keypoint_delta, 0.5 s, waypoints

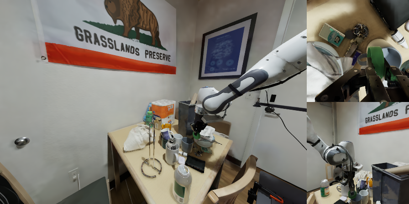R 329 364 593, -3 100 7, -96 -1 -27, 18. Camera 533, 0 21 98, 100 -1 0

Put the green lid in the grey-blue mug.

R464497520487500497514500500
